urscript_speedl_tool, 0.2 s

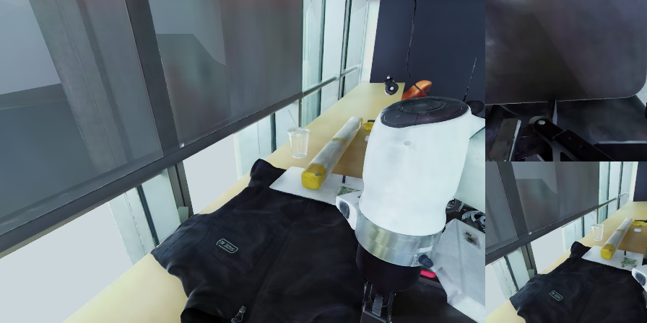R 177 406 240, 1 100 1, -57 1 -82, 89. Camera 444, -4 41 91, 100 9 0

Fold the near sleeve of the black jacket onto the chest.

speedl(in_tool([-0.022, 0.009, 0.008, 0.01, 0.00, 0.01]), a=5)
rq_move(0)
